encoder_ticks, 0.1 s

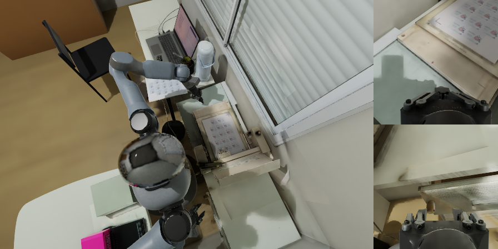R joints -144 74 47 131 32 -9 -11, 122 -263 176, 64 19 -74, -1 -97 -25, 51. L joints 135 -6 -79 -101 -46 16 41, 387 381 241, 35 -45 -82, -79 -62 0, 0. Camera 84 -83 1392, 11 29 -95, 93 -36 0
408,2894,2580,3539,2415,1947,1922,51,3589,1976,1146,897,1523,2228,2509,0

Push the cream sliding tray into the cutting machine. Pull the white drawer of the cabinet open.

482,2874,2499,3504,2387,1939,1976,50,3590,1976,1146,897,1523,2228,2509,0
